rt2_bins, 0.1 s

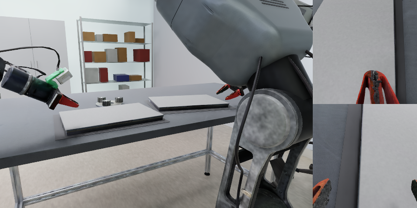R 193 -320 65, 33 81 -49, 94 -25 21, 76. L 184 365 98, 20 -83 -51, -97 -11 -21, 0. Camera -509 451 254, 85 -48 -23, -49 -87 0

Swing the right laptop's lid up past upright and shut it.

0 131 115 133 127 124 125 47 128 128 128 128 128 128 255
